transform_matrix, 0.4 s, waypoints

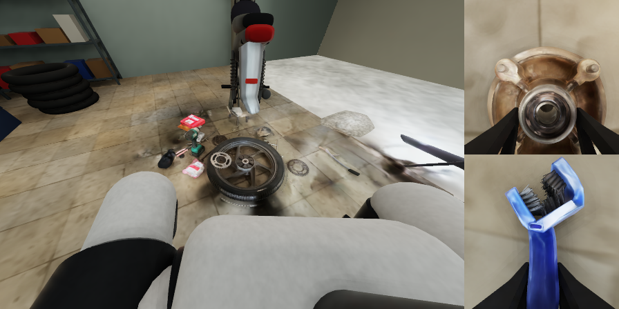R 258 -489 19, 31 -39 -87, -79 -62 0, 24. L 371 480 64, 45 21 -87, 43 -90 0, 51. Base. Camera 65 61 846, 68 2 -73, 2 -100 0
right matrix: 0.536 -0.787 0.306 0.258 -0.684 -0.617 -0.389 -0.489 0.495 -0.001 -0.869 0.019; gripper: 0.024
left matrix: 0.787 0.426 0.447 0.371 0.373 -0.905 0.206 0.480 0.492 0.005 -0.870 0.064; gripper: 0.051
base: 0.000 0.000 0.000

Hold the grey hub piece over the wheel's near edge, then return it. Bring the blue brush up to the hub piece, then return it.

right matrix: 0.603 -0.682 0.414 0.266 -0.673 -0.714 -0.195 -0.479 0.429 -0.161 -0.889 0.149; gripper: 0.000
left matrix: 0.844 0.233 0.482 0.386 0.197 -0.972 0.125 0.454 0.498 -0.011 -0.867 0.171; gripper: 0.010
